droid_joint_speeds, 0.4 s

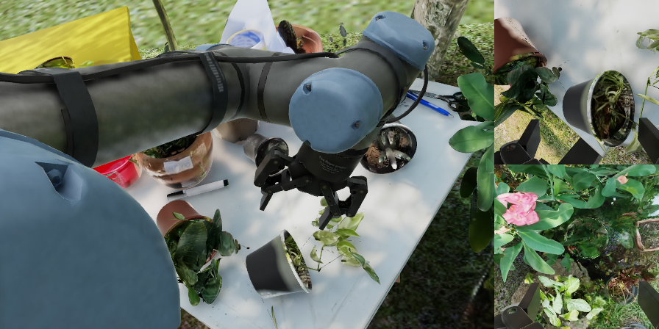R joints -73 -54 -112 -77 81 14, 374 -376 420, 46 -3 -89, -2 -100 3, 88. L joints -100 -97 -113 -79 116 -28, 394 215 136, -22 49 -84, 14 -84 -53, 88. Camera 0 0 713, 59 39 -71, 32 -92 -24

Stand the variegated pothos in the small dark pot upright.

[0.00, 0.00, 0.00, 0.00, 0.00, 0.00, 0.00, 0.00, 0.00, 0.00, 0.00, 0.00, 0.00, 0.05]
